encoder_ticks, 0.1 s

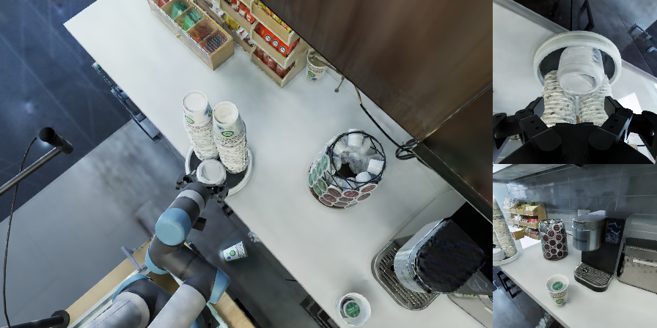R joints -165 -115 143 -158 -80 -192, 338 274 144, 56 33 -76, -51 86 -1, 85. Camera 245 -17 1240, 18 22 -96, 75 -66 -1
169,741,3680,248,1139,-141,85

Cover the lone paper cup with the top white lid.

186,735,3691,238,1144,-139,85
